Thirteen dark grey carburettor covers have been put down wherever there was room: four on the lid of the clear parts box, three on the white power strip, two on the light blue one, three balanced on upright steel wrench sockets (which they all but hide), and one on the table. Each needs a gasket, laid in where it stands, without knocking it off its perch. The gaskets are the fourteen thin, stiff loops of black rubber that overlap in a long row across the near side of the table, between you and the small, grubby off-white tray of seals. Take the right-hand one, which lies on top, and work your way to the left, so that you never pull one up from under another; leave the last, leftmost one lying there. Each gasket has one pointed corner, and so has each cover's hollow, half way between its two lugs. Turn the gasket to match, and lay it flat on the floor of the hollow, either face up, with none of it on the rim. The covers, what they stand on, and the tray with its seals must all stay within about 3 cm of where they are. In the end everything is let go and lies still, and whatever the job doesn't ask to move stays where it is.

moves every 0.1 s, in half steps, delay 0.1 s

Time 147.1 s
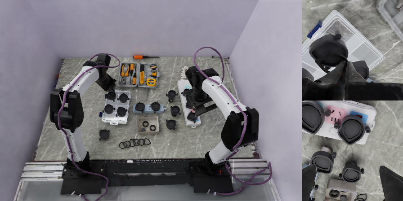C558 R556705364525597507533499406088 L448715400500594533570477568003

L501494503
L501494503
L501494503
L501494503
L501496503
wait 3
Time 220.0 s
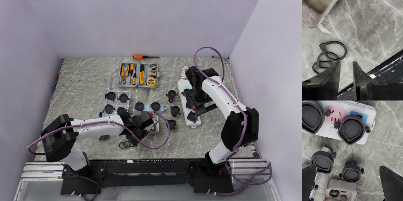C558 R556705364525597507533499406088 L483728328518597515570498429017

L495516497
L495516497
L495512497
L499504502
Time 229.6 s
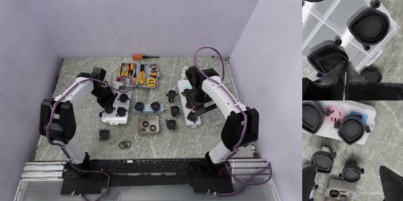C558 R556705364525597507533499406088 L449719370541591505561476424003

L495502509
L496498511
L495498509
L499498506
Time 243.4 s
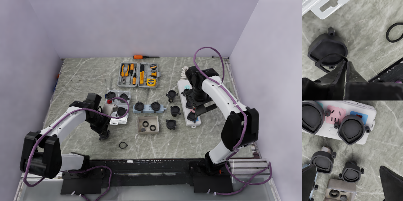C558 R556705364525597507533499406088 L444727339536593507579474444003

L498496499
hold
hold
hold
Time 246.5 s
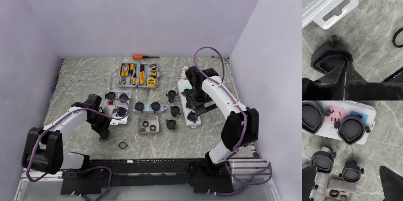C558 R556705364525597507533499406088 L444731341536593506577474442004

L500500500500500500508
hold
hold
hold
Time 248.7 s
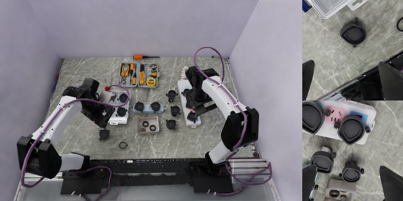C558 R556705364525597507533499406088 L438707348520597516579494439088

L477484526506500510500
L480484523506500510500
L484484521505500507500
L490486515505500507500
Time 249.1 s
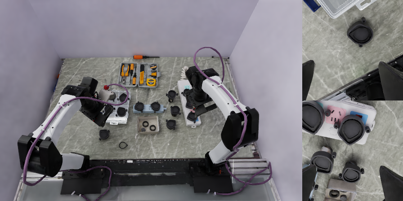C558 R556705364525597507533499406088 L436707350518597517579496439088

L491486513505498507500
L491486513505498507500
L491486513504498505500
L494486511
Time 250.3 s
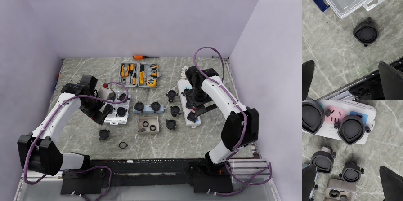C558 R556705364525597507533499406088 L435705352515597519580499439088

hold
hold
hold
hold
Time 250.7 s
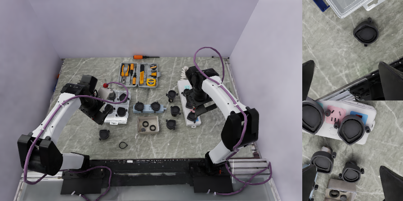C558 R556705364525597507533499406088 L435705352515597519580499439088

hold
hold
hold
hold
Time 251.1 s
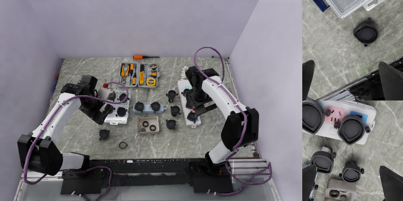C558 R556705364525597507533499406088 L435705352515597519580499439088

done
